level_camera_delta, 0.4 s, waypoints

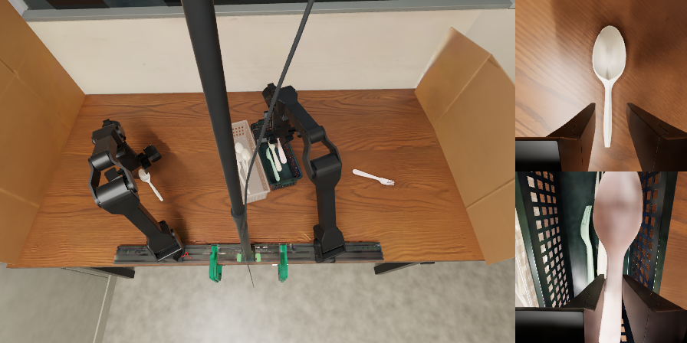R 71 799 549, 1 100 0, 97 -1 23, 12. L -441 841 447, -1 100 1, 77 0 64, 25. Camera 915, -1 88 48, 100 1 0

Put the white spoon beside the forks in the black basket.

R489500500500496500488 L500500500500500500501
